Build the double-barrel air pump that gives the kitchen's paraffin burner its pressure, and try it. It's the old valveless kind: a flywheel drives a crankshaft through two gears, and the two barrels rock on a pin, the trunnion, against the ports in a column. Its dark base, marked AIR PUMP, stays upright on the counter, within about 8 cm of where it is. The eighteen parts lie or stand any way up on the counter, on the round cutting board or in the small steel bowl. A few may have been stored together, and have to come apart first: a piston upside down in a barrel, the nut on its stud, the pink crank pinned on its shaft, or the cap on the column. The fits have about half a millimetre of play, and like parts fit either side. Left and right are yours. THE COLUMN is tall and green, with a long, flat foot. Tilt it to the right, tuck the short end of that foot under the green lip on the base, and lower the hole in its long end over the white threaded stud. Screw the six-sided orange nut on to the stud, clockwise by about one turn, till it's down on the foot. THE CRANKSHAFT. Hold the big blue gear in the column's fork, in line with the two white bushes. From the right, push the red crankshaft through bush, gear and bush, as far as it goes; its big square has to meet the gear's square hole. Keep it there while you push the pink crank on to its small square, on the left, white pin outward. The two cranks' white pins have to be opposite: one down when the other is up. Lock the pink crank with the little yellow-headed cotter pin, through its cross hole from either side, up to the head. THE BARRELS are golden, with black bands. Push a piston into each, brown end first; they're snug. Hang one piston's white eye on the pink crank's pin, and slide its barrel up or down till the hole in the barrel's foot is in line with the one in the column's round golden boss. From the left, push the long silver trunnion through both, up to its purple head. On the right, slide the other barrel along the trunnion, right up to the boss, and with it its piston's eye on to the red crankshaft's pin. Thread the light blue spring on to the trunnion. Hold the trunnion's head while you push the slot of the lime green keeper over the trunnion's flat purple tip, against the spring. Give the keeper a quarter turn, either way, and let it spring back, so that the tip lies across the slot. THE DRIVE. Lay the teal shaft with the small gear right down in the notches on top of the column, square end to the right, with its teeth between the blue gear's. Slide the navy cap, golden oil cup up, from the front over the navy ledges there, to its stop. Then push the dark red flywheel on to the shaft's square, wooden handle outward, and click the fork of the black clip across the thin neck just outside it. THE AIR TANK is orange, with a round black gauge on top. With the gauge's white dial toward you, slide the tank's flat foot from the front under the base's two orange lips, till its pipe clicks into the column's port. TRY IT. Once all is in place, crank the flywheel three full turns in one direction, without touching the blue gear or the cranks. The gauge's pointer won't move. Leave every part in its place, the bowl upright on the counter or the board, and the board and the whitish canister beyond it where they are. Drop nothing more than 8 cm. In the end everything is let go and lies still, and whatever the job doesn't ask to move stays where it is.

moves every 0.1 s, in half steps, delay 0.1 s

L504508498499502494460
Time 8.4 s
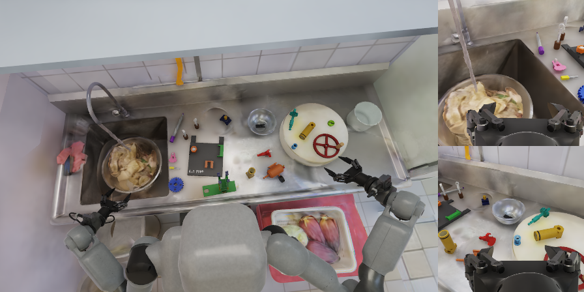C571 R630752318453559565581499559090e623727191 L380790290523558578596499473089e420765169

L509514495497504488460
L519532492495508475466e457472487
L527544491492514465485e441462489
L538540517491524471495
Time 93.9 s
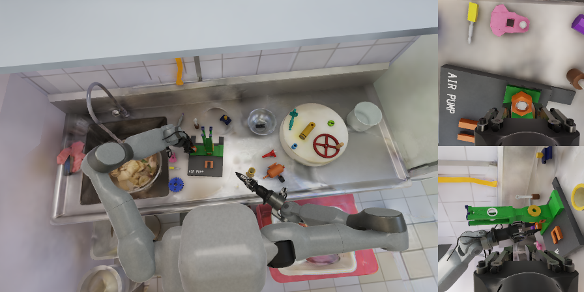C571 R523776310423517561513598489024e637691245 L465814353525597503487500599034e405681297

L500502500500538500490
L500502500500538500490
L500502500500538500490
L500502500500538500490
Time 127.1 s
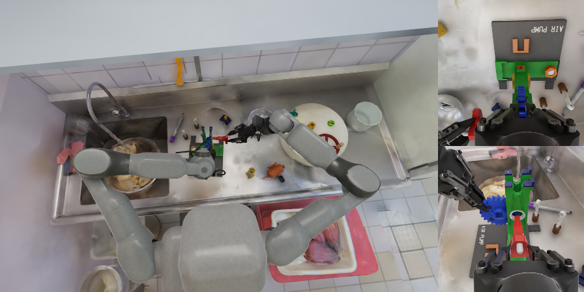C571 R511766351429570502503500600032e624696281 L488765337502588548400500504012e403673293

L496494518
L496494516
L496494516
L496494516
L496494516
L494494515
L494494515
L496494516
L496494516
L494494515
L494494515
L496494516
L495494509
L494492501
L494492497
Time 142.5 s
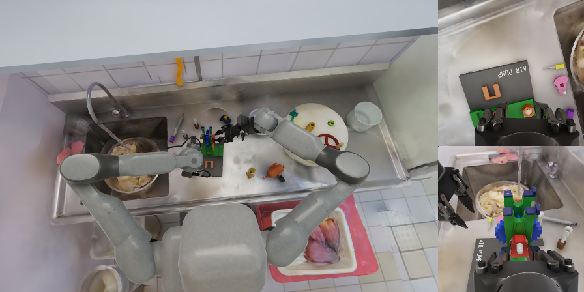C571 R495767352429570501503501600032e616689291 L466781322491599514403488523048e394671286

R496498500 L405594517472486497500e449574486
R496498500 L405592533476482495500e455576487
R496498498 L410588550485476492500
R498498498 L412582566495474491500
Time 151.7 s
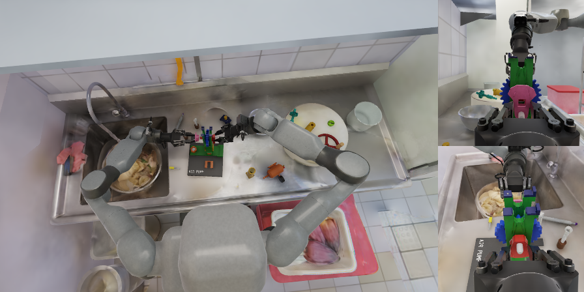C571 R495767352429570501503501600032e615689291 L475766353600498499498497400030e383724277

R496498500 L508500499
R496498500 L508500499
R498498500 L510500499
R498498500 L510500499
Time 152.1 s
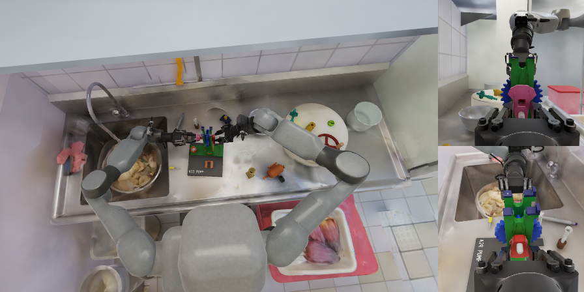C571 R495767352429570501503501600032e615689291 L476766353600498499499497400030e383724278

R496498500 L506500499
R496498500 Le502510498
R498498500 Le500510498
R498498498
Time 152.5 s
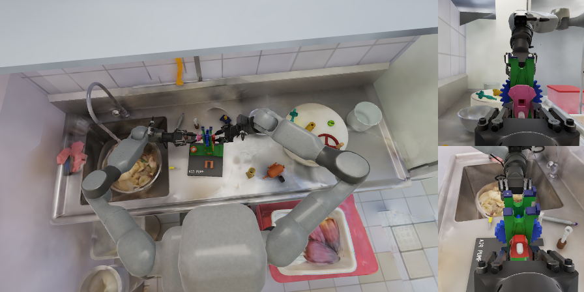C571 R495767352429570501503501600032e615689291 L477766353600498498498497400030e383724278

R496498498
R496498500
R498498500
R498498498
R498498498
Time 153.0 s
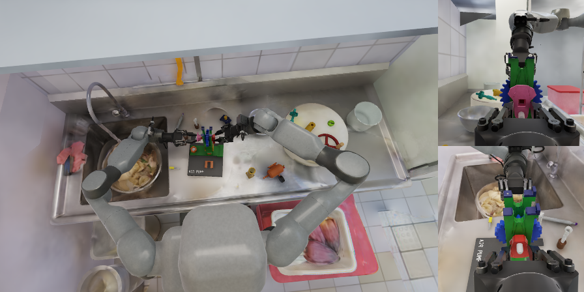C571 R495767352429570501503501600032e615689291 L477766353600498498498497400030e383725277

R498498500
R496498500
R498498498
R498498498
R498498500 L506500501
R498500500 L510500499
R498500498 L512500499
R498498498 L506500499
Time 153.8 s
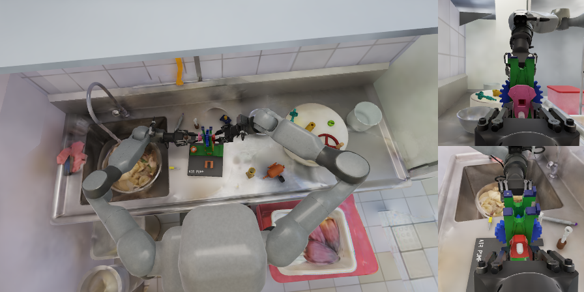C571 R495767352429570501502501600032e615689291 L479766353600497498498497400030e383725278

R498500498 L504502500
R498500498 L506500499
L504500500
hold
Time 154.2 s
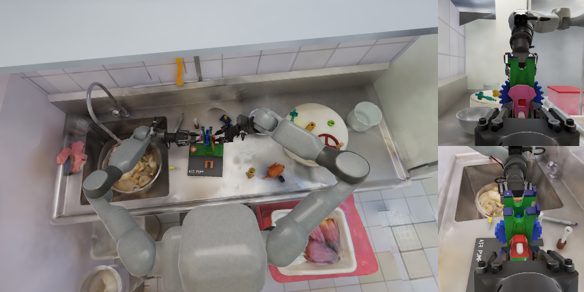C571 R495767352429570501502501600032e615689291 L480766353600497498498497400030e384725278

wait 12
L502500500500502500516
L502500500500502500516
L502500500500500500514
L492500501
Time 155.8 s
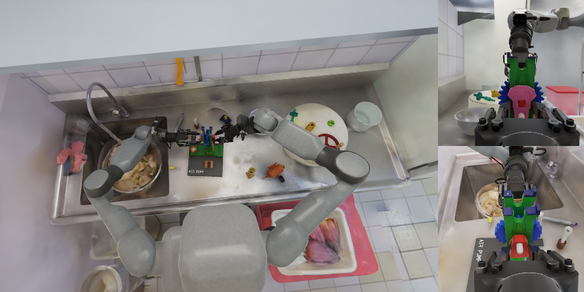C571 R495767352429570501502501600032e615689291 L481766353600497498498497400042e384725279

L494500497
hold
hold
L486500500
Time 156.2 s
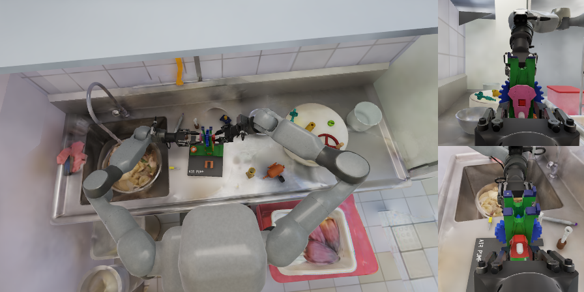C571 R495767352429570501502501600032e615689291 L480766353600498498498497400044e384725278

L472500501
L447506504500498504500
L431512502499498506500
L425538487497498524477
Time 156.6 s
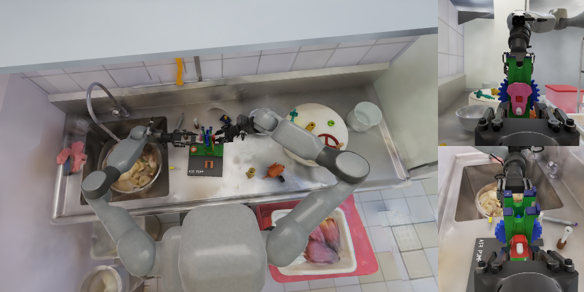C571 R495767352429570501502501600032e615689291 L474767352600499497497497400044e382724276

L429562473497498540477e460470461
L430568461498500548484e455462454
L436566458498500548500
L437566456502502549500
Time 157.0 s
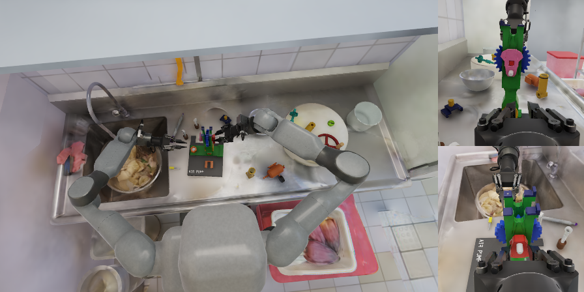C571 R495767352429570501502501600032e615689291 L456782345595532498500494400022e374717268

L437570454504504549500
L437570454506504551500
L437568454508504551500
L439566454510506550500e475484455
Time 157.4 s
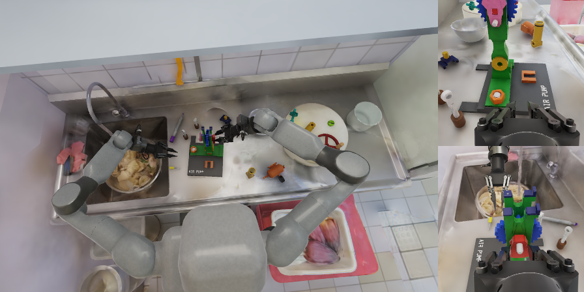C571 R495767352429570501502501600032e615689291 L441797337576565499500499400022e368710260

L441566455512508548500e479494455
L450558460513508542500
L456552463512508536500
L471536472509506525500
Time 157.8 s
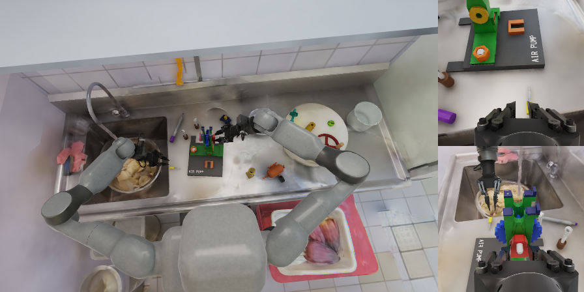C571 R495767352429570501502501600032e615689291 L429811329551586503494507400022e364707253

L482522482504502515500
L495508493503502506500
L498504498
hold
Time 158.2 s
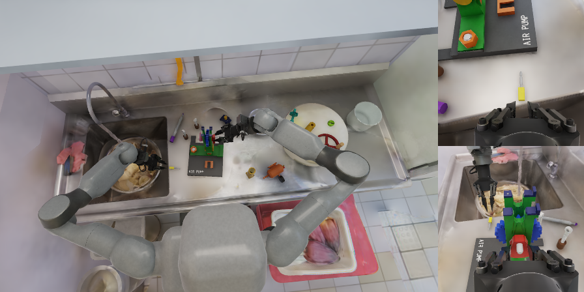C571 R495767352429570501502501600032e615689291 L427813327545589504492508401022e364707251

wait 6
L500500500492500499500
L498500502484498496500
L497506510478498495500
L495514511472496495500
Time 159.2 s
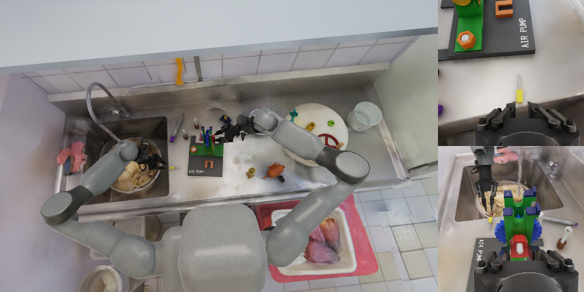C571 R495767352429570501502501600032e615689291 L427814326547588497492501400022e365707255

L507528509482498498500
L511540505
L515538496
L513532495e504522500
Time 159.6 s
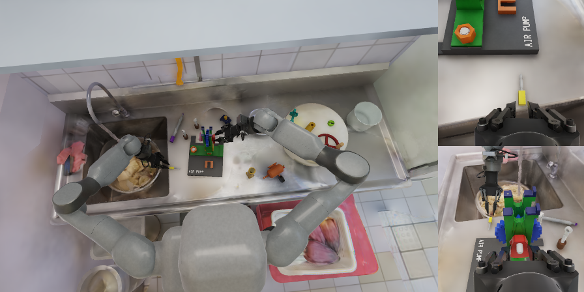C571 R495767352429570501502501600032e615689291 L430819327548587489492491401022e369710263

L504516498500498500478e500516496
L502504500500498498478
L500498504500498500487
L502498504500500500488
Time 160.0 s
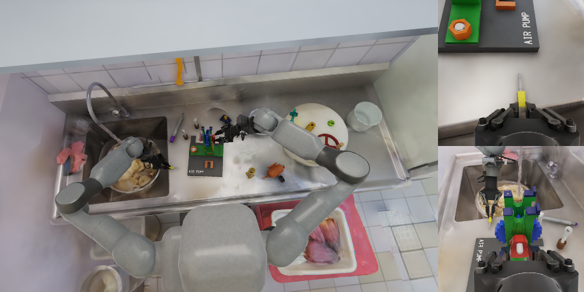C571 R495767352429570501502501600032e615689291 L431822327548587489493491401013e370713263

L502498502500500500488
L500498502500498500488
L498488502
L500476502
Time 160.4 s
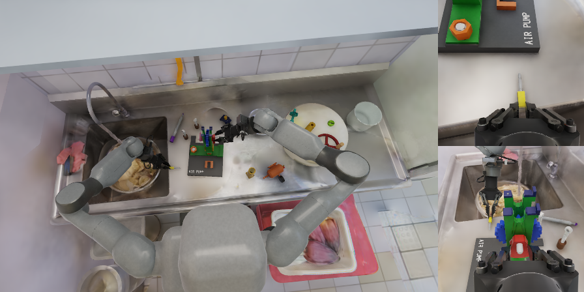C571 R495767352429570501502501600032e615689291 L430822327548587489493491401013e369712263

L502458502
L504448500
L504454500
L504464500
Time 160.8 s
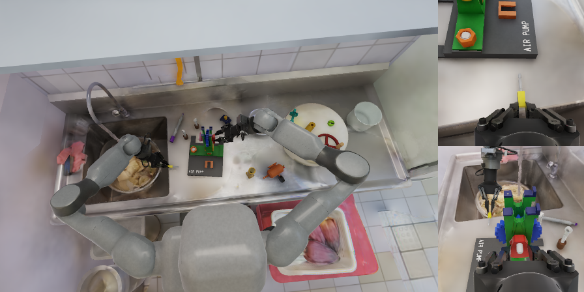C571 R495767352429570501502501600032e615689291 L430813327548587489494491401013e368710261

L502482498
L502492500e497506494
hold
hold
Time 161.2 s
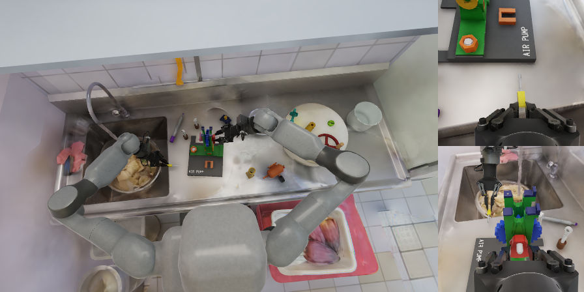C571 R495767352429570501502501600032e615689291 L431811327548587489493491401013e367709260

hold
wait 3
L506496499498496496490
L512490499497490490490
L528476501494478479490
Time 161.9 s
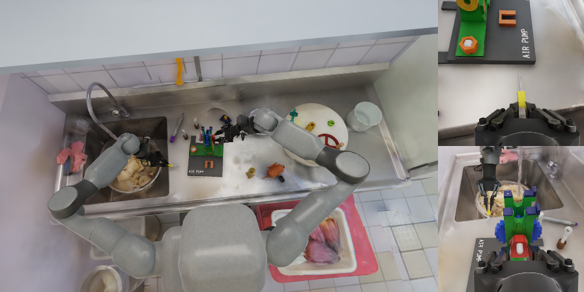C571 R495767352429570501502501600032e615689291 L432810327551586489495490401013e367710259

L540464503489466471490
L550454502484458462490
L556452501483456456490
L556452501479456455490
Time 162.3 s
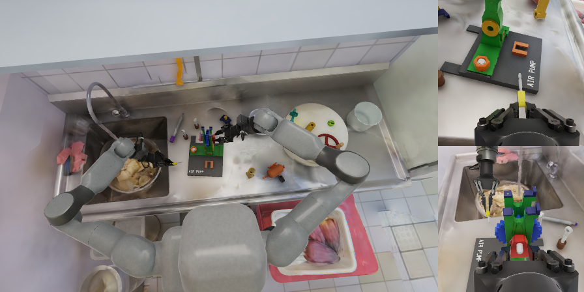C571 R495767352429570501502501600032e615689291 L442800328574567500520478405013e364712252

L557452499475456455490
L557452499473458455490e493528457
L555454496469460454490e493530457
L557452497467462454490
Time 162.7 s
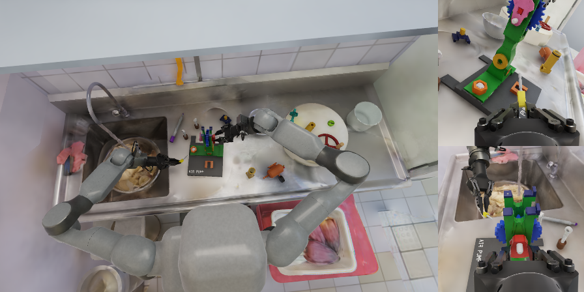C571 R495767352429570501502501600032e615689291 L454790328590541516536450421013e363716244

L557450497465464456490
L559452495463466455490
L559452495461470455490
L559454493457472455490
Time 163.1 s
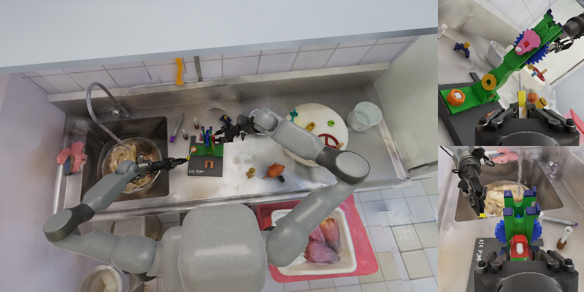C571 R495767352429570501502501600032e615689291 L465780329593516532532421448013e362720239

L559452495455474454490
L559452491455478456490
L561452491455482458490
L553458498464488466490e507526495
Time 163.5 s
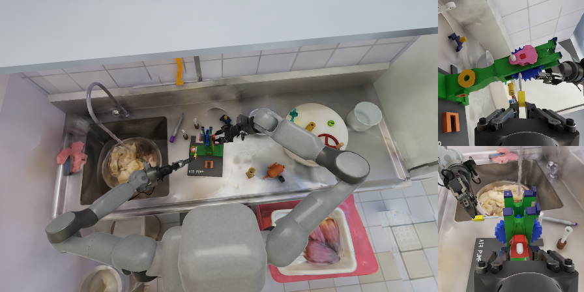C571 R495767352429570501502501600032e615689291 L474771329589502545513403478013e362722237

L542466505473492475490e508528499
L519482522486496486490
L509492529496500496490
L497500526
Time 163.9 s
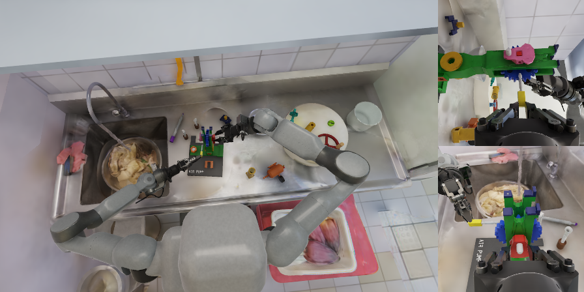C571 R495767352429570501502501600032e615689291 L482766331587496549498400495013e364726237

L496500514
L498500504
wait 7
L500500502496498496490
L500498504495496493490
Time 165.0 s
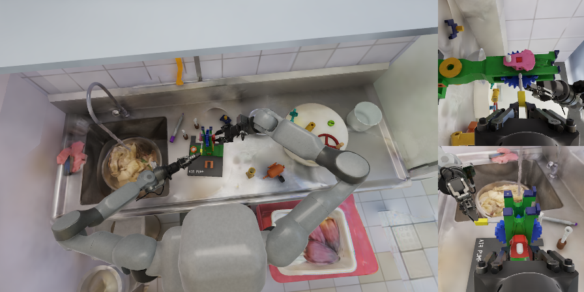C571 R495767352429570501502501600032e615689291 L481766333587496550498400495013e364727238

L501500506
L503500506
L503500508
L501500506
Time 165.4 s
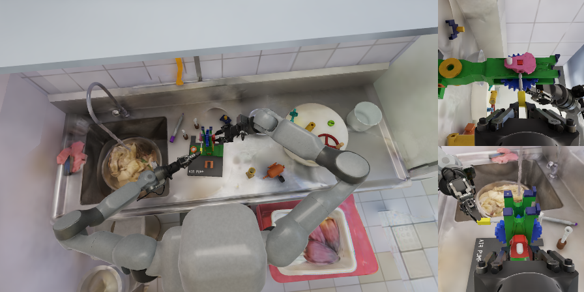C571 R495767352429570501502501600032e615689291 L481766334586495551496400497013e364728239

L501500508
L501500508
L501498510
L501500506
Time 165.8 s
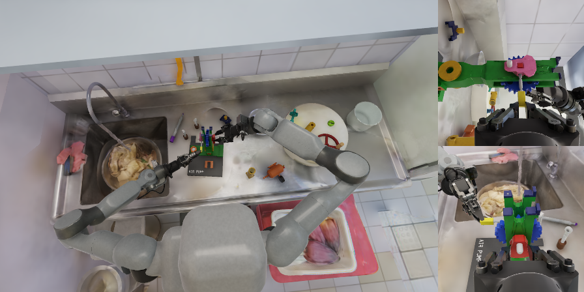C571 R495767352429570501502501600032e615689291 L481766336586495551496400497013e365728240

hold
hold
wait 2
L502500504498500498490
L499500508498502496490
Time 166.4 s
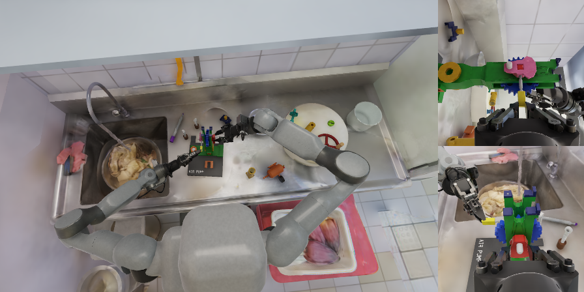C571 R495767352429570501502501600032e615689291 L481766337586495551495400497013e365729241

L499500510
L499500510
L501500510
L501500510
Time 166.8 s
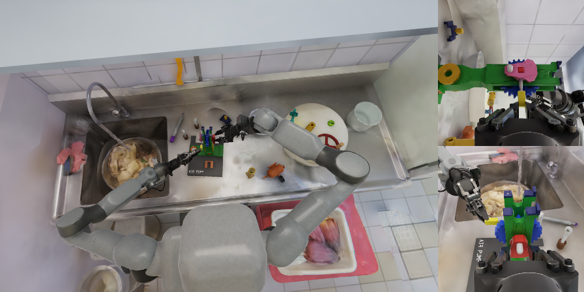C571 R495767352429570501502501600032e615689291 L481766338586494551494400498013e366729242

L499500506
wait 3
L500498504
L501498508498498498490
L500498514
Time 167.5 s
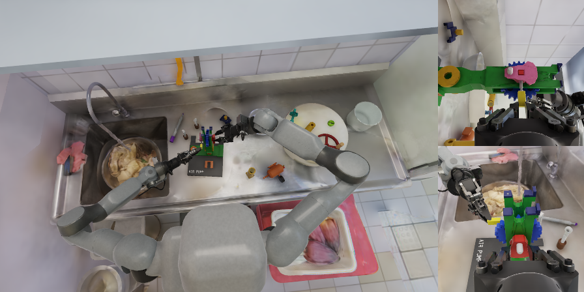C571 R495767352429570501502501600032e615689291 L481766340586494551494400498012e366730243

L500500514
L499500512
L499500510
L499500510
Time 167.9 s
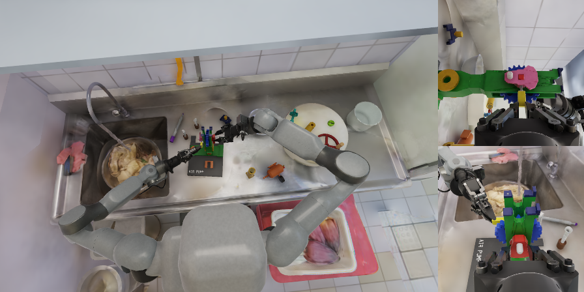C571 R495767352429570501502501600032e615689291 L481766342586493551493400499012e367731244

L499500512
L499500510
L499500510
L499498510
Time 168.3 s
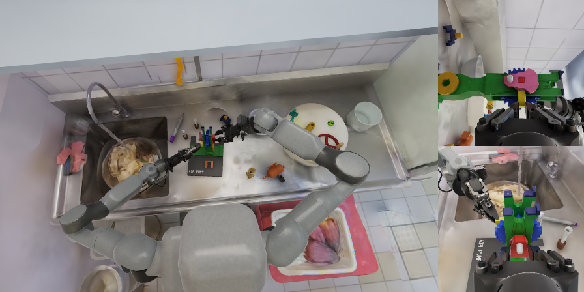C571 R495767352429570501502501600032e615689291 L481766344586493551493400498012e367731245

L499498508
L500500504
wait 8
R498498498500500500514 L498500502500498502515
R498498498500500500513 L498500502500498502515
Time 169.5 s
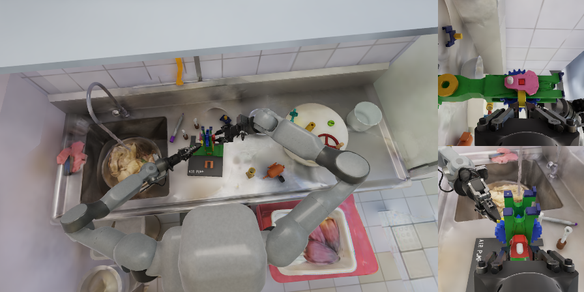C571 R495767352429570501503500600032e615689291 L481766345586494551494400499014e367731245

R498500498500500500511 L500498500500500500512
R504502504 L505498495
R505502505 L502500496
R504502502
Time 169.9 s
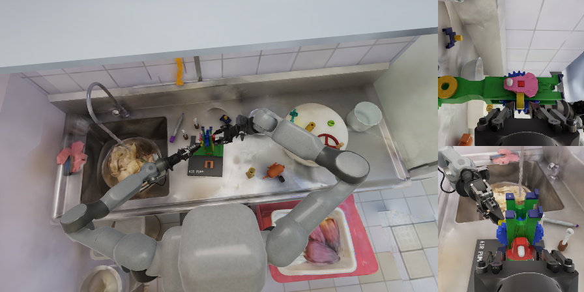C571 R494766351428570501502500600043e615689291 L481765345585494552493400498026e367731245

R504502502
R504502502
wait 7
R508492499 L489500493
R516484500 L476502485
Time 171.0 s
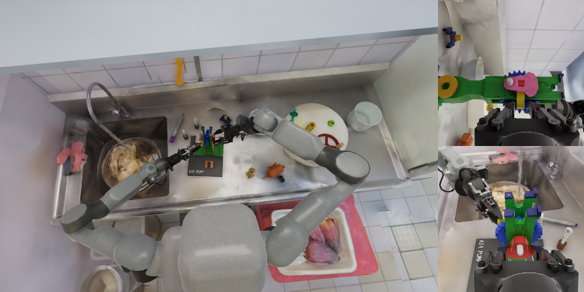C571 R495766351429570501502500600043e616689291 L481765344586494551494400499026e367731245

R528470501 L459506475502502502500
R534462500 L453508468505506505500
R532464500 L467510476522522517520
R524472499 L484514486535536528520
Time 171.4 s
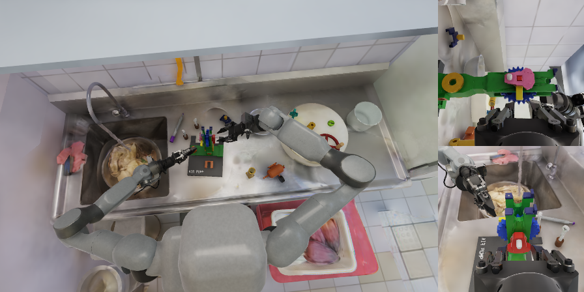C571 R501760352429570501503501600043e619688287 L474767337590495543499400491031e365727243

R510486497 L485492522544538533514
R502494498 L484472546550538536500
R498498496 L481458572550532538500
R498498496 L480456586546524540500
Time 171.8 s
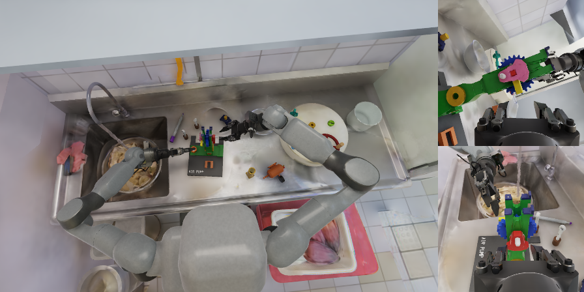C571 R503759352429570502503500600043e620687285 L473765340598508518515409461045e368725252

R498500496 L479478594539518545500
R498500496 L482498599535514548500e534440587
Re496486502 L483530597526508549500e538440583
Re496486502 L481552592524504551500
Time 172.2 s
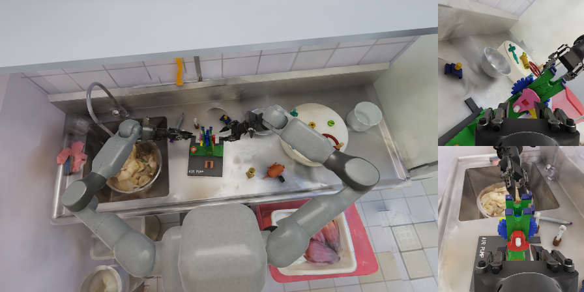C571 R503759351429570501503501600043e620687285 L469764360591541511537434434045e375717270

L482578580520502549500
R496498500 L485584573517502546500
L484596567515500544500
L484596565517500542500
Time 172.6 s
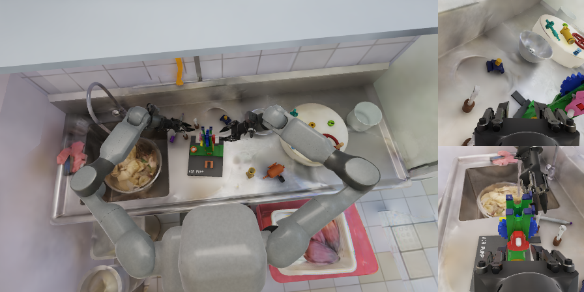C571 R503758351429570502502500600043e620686285 L466780373574565516553457427045e383712281

L487602559517502542500e549490546
L489604555517502542500e555494547
L492596547518504538500
L493588539516506532500
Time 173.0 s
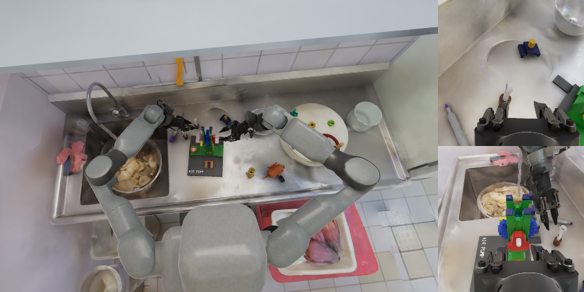C571 R503758351429570501502500600043e620685285 L464802387549583526561488422045e394711291

L499564526512504522500
L498540516507502513500
L497516510503500506500
L500506504e505492505
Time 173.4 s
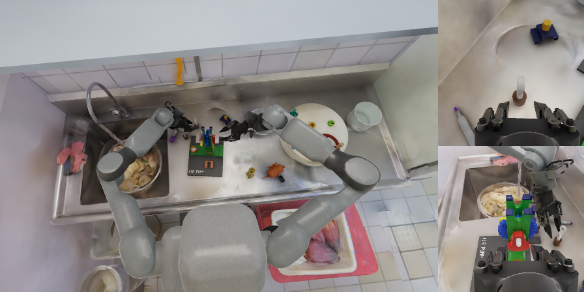C571 R503758351429570501502500600043e620685285 L463811390541586530560499420045e399714294

Le504490504
hold
hold
hold
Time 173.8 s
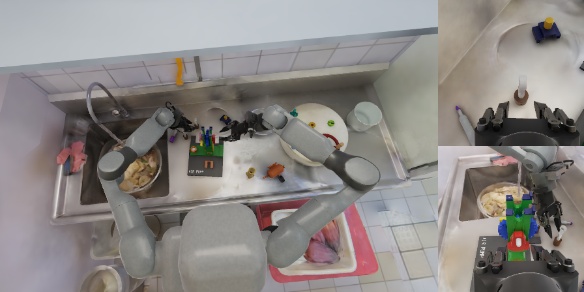C571 R503758351429570501502500600043e620685285 L463811390540587530560500420045e400713295

hold
hold
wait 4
L502510502500496500500
L505518507500494498500
